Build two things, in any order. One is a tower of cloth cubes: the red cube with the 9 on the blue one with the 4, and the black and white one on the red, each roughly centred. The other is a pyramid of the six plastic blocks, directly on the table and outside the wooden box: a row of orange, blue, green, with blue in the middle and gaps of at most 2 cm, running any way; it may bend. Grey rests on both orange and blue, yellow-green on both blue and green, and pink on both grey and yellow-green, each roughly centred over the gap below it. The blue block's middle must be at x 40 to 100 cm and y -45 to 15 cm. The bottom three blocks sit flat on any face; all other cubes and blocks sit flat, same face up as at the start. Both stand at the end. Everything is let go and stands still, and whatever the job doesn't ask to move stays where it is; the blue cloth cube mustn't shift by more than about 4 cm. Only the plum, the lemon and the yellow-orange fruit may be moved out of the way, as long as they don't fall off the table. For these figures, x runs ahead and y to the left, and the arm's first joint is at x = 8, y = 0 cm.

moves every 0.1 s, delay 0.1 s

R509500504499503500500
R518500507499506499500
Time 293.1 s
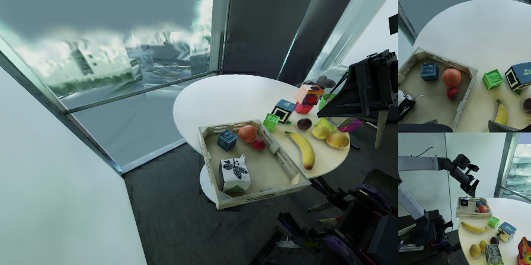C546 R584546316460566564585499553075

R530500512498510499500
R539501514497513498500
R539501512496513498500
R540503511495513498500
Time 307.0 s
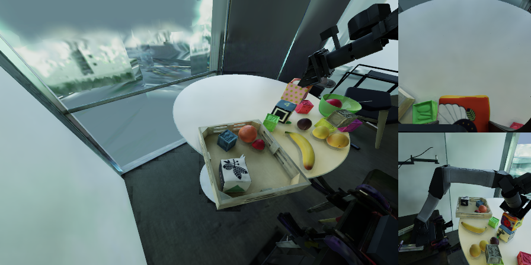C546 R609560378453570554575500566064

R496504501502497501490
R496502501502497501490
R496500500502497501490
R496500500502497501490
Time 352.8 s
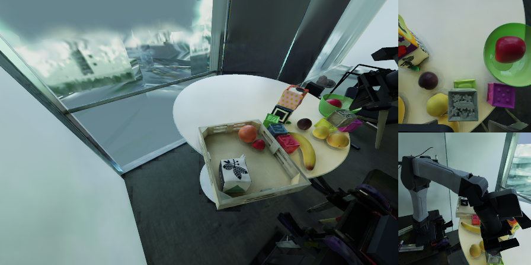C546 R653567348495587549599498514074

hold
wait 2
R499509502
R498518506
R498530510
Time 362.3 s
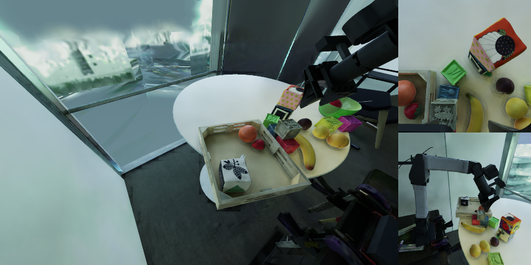C546 R602560341495587549599497515074

R531505501500496500500
R536508505501496501500
R531502508503498501500
R530502510505497502500
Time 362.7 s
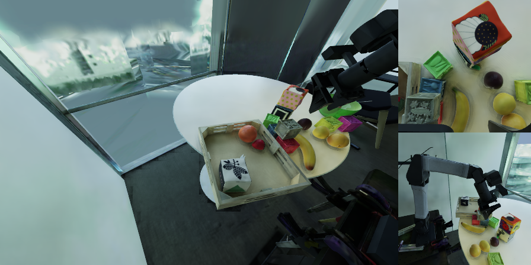C546 R613565341495589545599497517074

R529503511505496502500
R533507512505496502500
R528502511505498501500
R529504512505498501500
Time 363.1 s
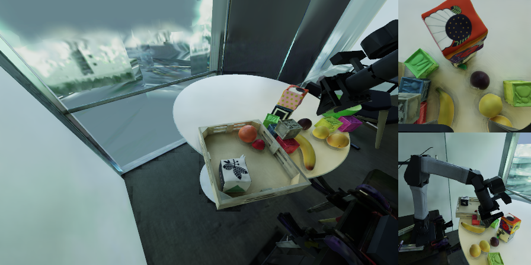C546 R623569344493589546598498518074

R530507513504497501500
R535513514503496501500
R530513511502498500500
R530516511501497500500
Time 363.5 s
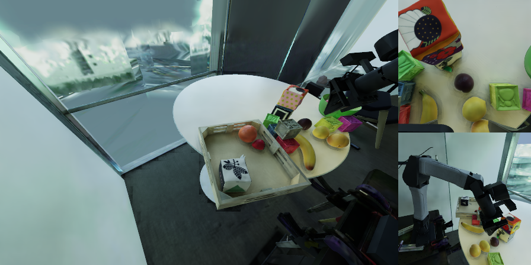C546 R633571347493588548598498519074

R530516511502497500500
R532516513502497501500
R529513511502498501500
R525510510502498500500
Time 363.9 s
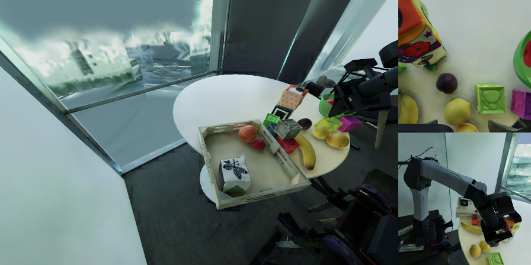C546 R643577349492588547598498520074

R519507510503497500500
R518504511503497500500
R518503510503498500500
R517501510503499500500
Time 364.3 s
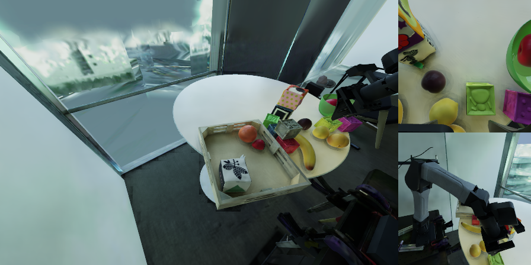C546 R648580350491588546598499522074

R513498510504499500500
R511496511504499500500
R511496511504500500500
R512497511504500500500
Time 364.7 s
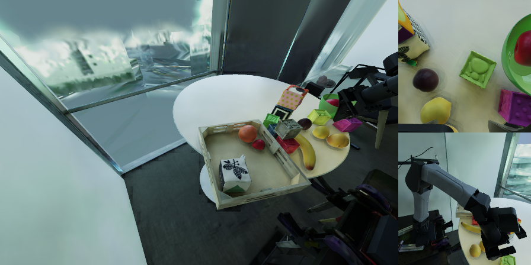C546 R650581350490588546597499523074

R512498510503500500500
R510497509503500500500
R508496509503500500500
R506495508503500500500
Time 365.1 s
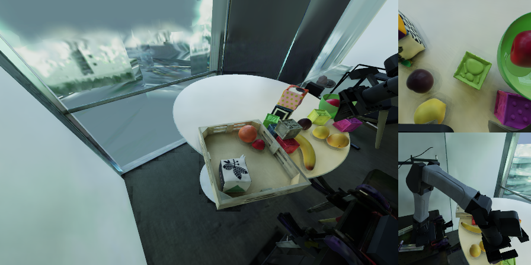C546 R652582351490588546597499523074

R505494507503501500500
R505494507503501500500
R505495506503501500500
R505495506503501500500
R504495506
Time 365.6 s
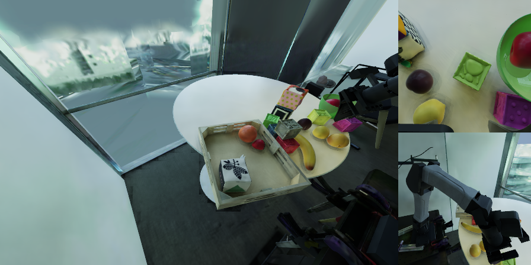C546 R653582352490588547597498523074

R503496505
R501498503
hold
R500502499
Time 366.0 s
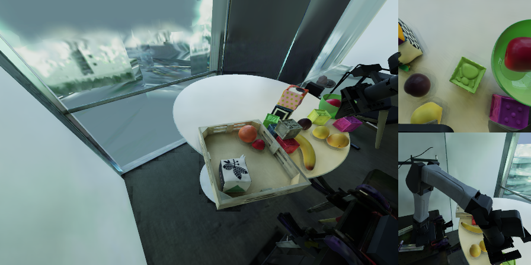C546 R654581353491587549597498523074

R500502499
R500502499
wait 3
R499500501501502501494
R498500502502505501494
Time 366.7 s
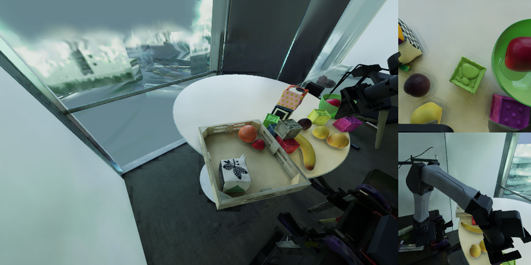C546 R654581353491587549597498523069

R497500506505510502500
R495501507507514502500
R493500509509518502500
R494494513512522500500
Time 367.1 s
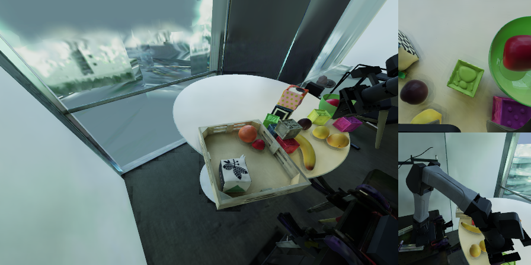C546 R654585354493585552599501512069

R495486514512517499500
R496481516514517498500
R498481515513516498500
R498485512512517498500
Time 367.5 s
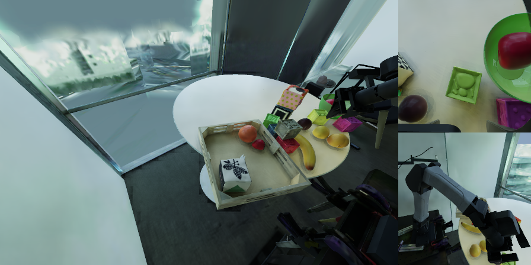C546 R652584358502580560600500497069

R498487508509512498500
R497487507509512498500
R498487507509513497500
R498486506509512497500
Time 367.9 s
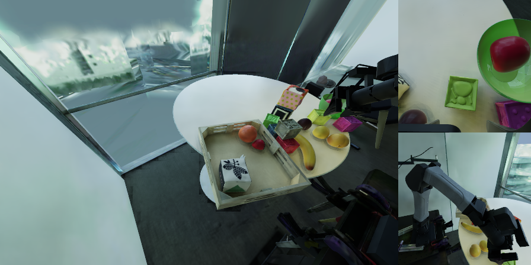C546 R651585360509577564599500486069

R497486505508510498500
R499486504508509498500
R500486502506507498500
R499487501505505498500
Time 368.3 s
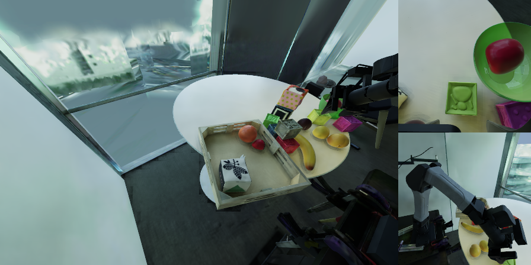C546 R651584362515574566598500478069

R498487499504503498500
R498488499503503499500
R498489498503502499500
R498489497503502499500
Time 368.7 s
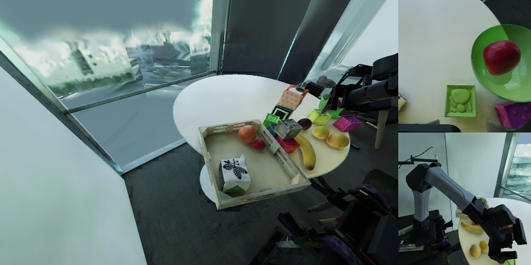C546 R651584362516573567597500476069

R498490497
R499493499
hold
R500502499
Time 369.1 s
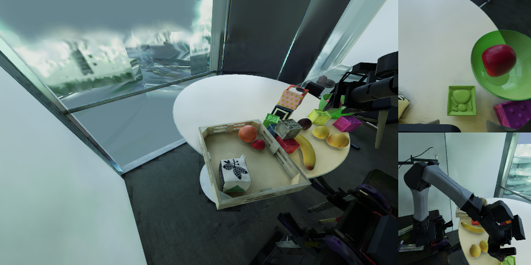C546 R650581362518570569597500475069

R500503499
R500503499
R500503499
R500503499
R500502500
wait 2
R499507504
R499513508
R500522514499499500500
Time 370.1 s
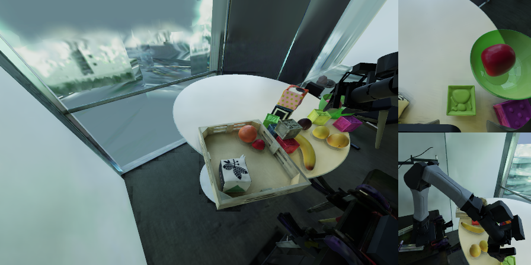C546 R650581362518570569597500475069

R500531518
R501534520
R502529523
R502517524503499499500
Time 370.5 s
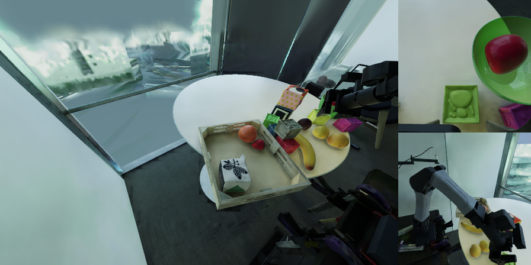C546 R651593364518574565597499475069

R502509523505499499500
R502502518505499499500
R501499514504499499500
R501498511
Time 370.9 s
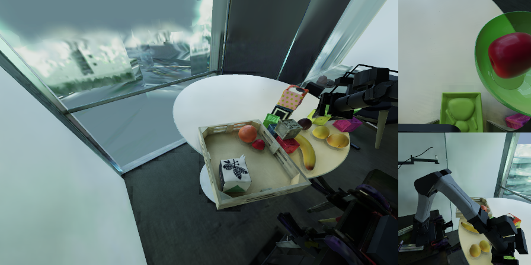C546 R651595368518572567597499475069

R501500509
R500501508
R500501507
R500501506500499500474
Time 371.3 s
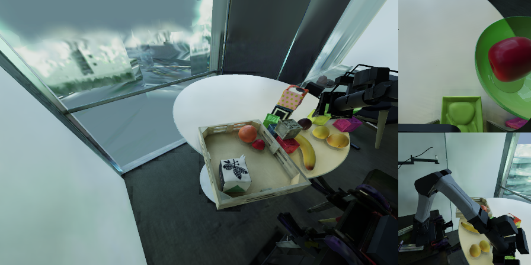C546 R651595369518571568597499475069

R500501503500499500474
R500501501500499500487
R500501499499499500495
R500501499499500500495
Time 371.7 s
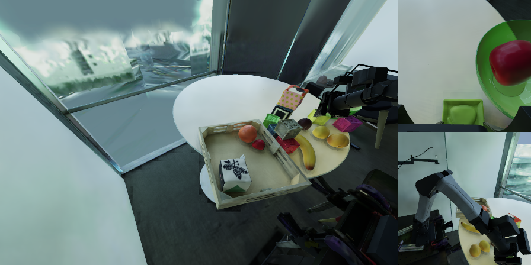C546 R651595370518571568597499475047

R500501499499500500495
R500491499500500500505
R499483498
R498464497
R498446497
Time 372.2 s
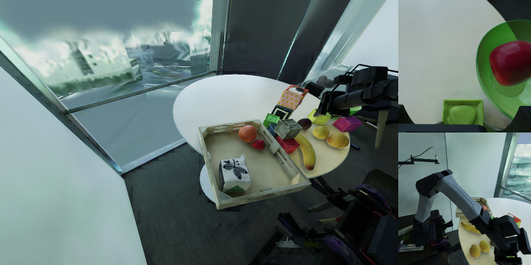C546 R651594370518572567597499476047

R496425496501500500490
R495410495
R495430493
R494435487
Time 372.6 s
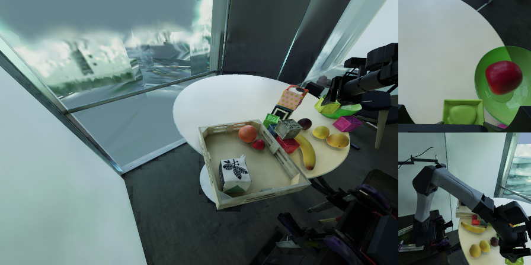C546 R651572373518569571597499476046

R494441481496501501490
R486437479495500501490
R479428479497499501490
R469443476497499501490
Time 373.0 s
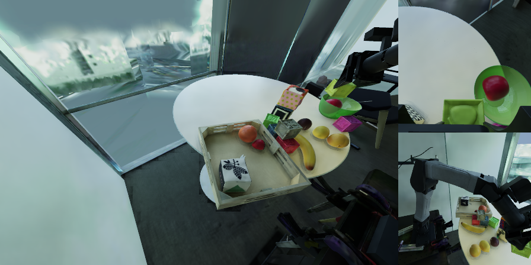C546 R648553373517568571598499478046

R464460472495499501490
R462476470494500501490
R474485474494501501490
R474485476497501501490
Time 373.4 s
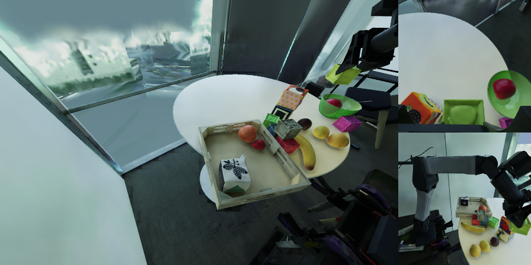C546 R635543369512571570599499484046

R472483479499501500490
R465482479501501500490
R471480482
R469477482503501501490
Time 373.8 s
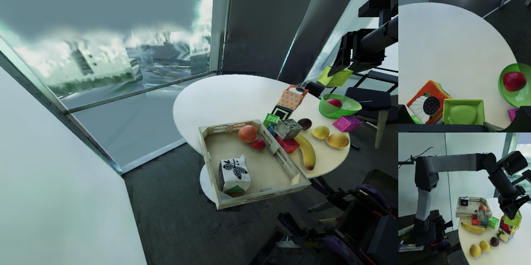C546 R623543366510573568599498487046

R471477482503501501490
R468477482503501501490
R476479484503502501490
R472480483503501501490
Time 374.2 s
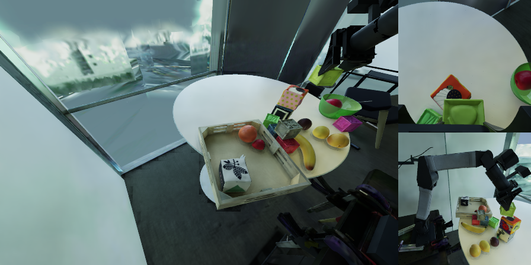C546 R612541363508573568600498491046

R471481483503502501490
R466481483503501501490
R474482486503502501490
R473493487502501501490
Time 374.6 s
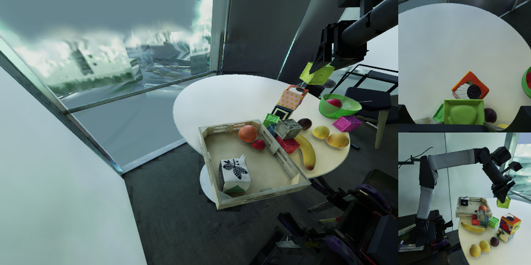C546 R599537359504571570600499495046

R474505488
R470514487499502500490
R479514490
R484525494
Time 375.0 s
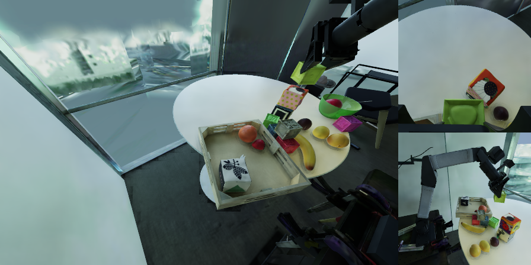C546 R589539355503571570600499497046

R492534499500503500490
R496543500501503500490
R497525501503503501490
R497516504507503503490
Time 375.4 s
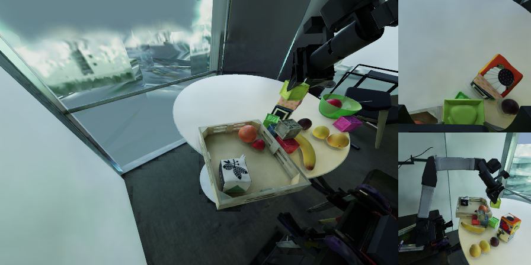C546 R588556353506577564600494498046

R496511507510503505490
R498520505508503505490
R500516503507503504490
R499510505507502504490
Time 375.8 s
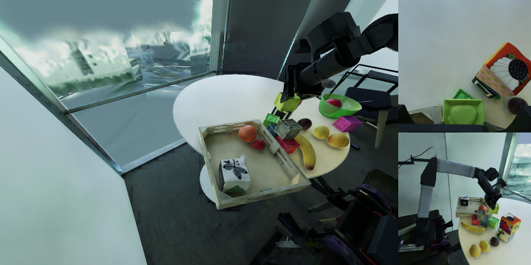C546 R587566354506576565600495497046

R498505506508502504490
R499504506507502504490
R500504504506502503490
R500502503506502503490
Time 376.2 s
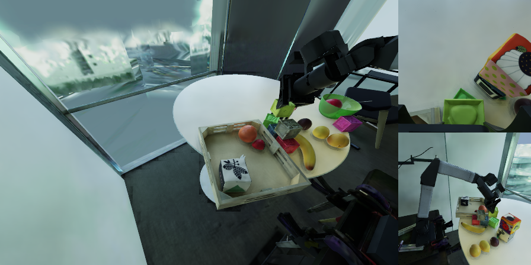C546 R586572355505574567600497497046

R501500502505502502490
R501500501504502502490
R501500501504502502490
R502502500503502502490
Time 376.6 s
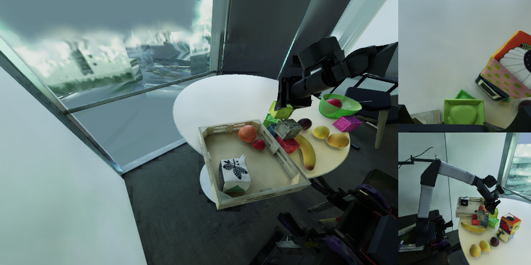C546 R586574356504572569600498497046

R502504499502502501490
R502503499502502501490
R502501499502502501490
R503501498502502501490
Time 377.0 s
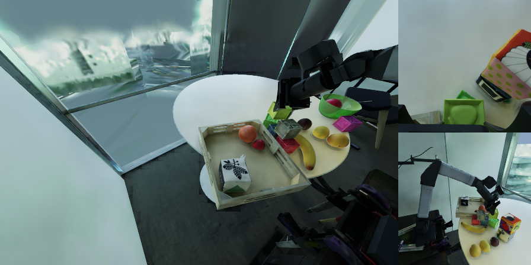C546 R586575356503572569600498497046

R503500498
R503499498
R503498498
R503498498
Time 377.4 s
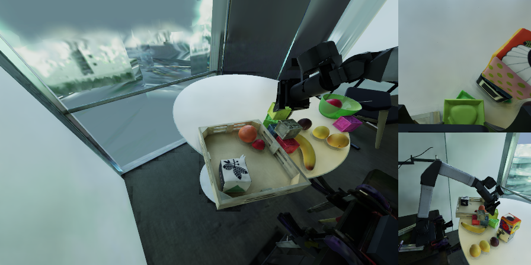C546 R586576356503572570600498497046

R503497498
R502495499
R501492500
R500492501
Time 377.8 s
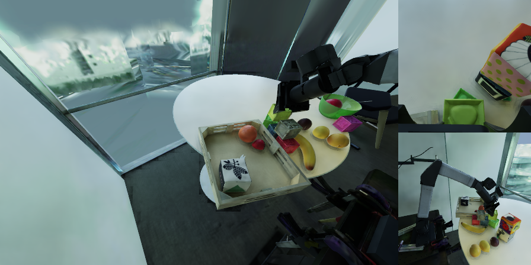C546 R587577355504572569600498495046

R500494501
R500497500
hold
hold
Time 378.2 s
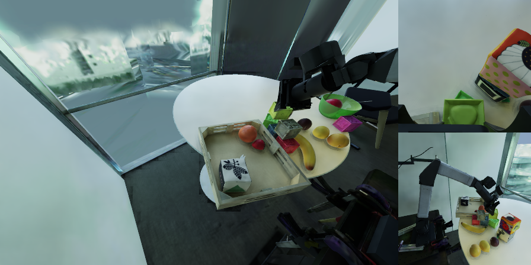C546 R587575355504571571600499495046

hold
R500505495499500500507
R500509491
R499513489
R498513491
R496510495
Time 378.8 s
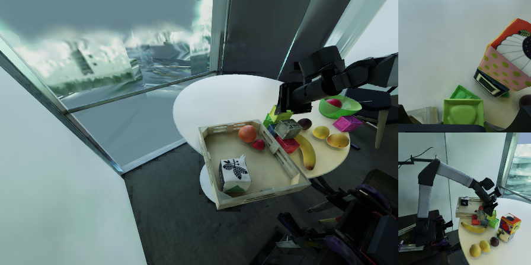C546 R587579352505572569600498495048

R497508498
R497503501
R498500502
R498498502
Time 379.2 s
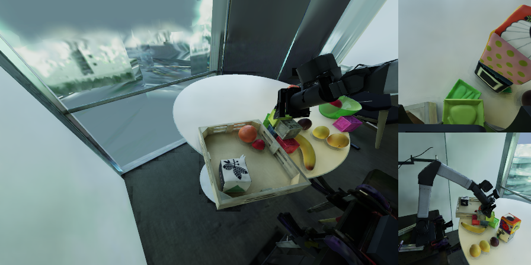C546 R587581351505572569600498495048

R498498501
R498499500
hold
R499500500501499500526
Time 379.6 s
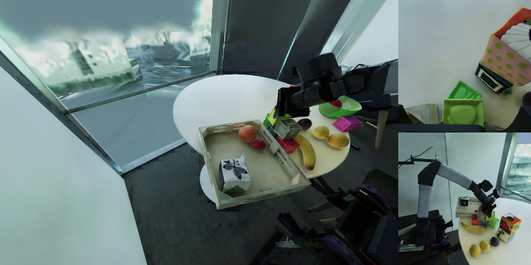C546 R587581352504571570600499495048

R499500500500499500526
R500500500500499500518
hold
hold
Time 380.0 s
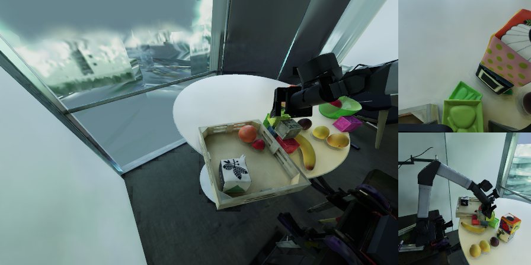C546 R586580352504571571600499495074

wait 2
R500492499
R500483499
R502464499
R504447500
R523442500499499500500
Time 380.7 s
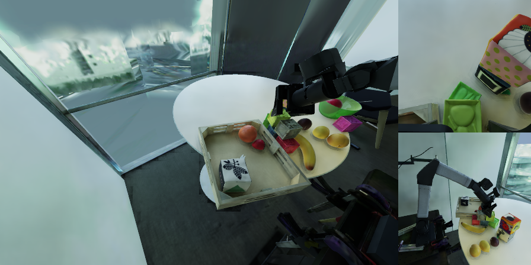C546 R586573352504570571600499495074

R541448497497499499500
R555476494493499498500
R557500494491498497500
R549515492490496497500
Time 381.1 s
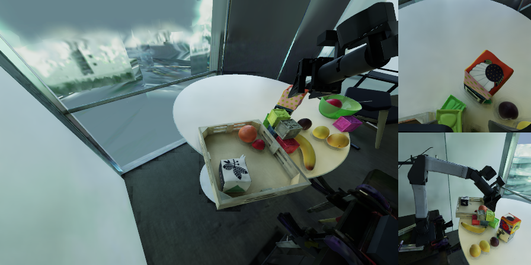C546 R601557354505568573600501492074

R531520491491495498500
R529519491491494499500
R532516494493495499500
R540514496494496500500
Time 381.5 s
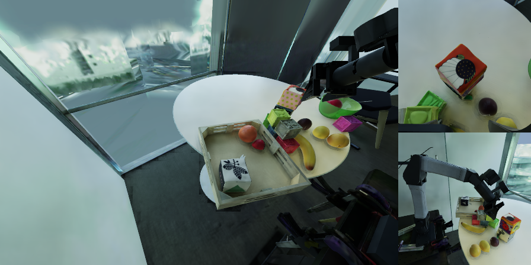C546 R611562353504573568600499496074

R534512496496497500500
R532511497496496500500
R531511499497495500500
R536511501497495501500
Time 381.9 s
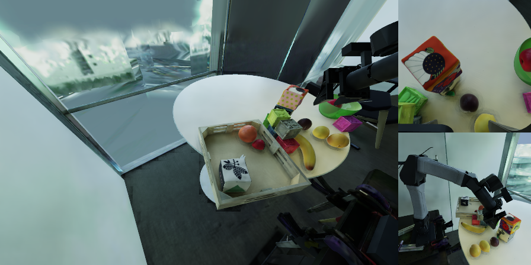C546 R624565352505576565600498496074

R531510501498496501500
R532511500497496501500
R531514501497495501500
R536517501496495501500
